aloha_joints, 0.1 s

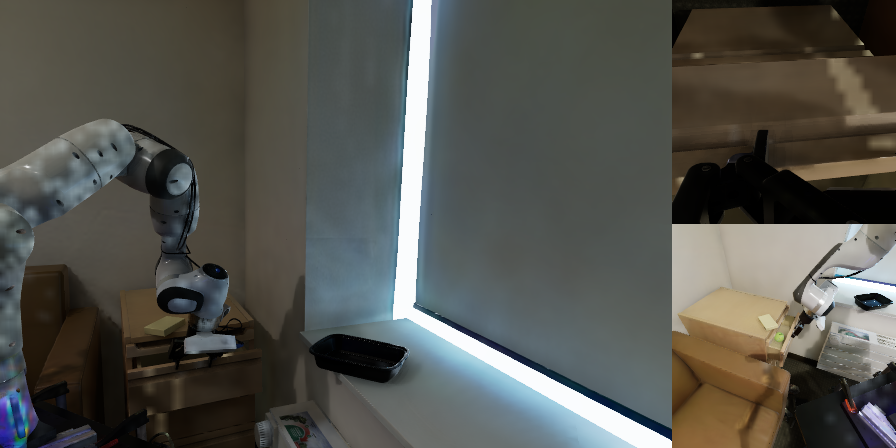R joints -9 57 20 -109 41 171 -94, 592 136 -77, 14 38 -91, -80 59 12, 89. Camera -371 -820 530, 88 45 -13, 46 -89 2
[-0.162, 0.994, 0.352, -1.904, 0.719, 2.986, -1.636, 1.00]

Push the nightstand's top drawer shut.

[-0.240, 1.145, 0.498, -1.767, 0.735, 3.069, -1.717, 1.00]
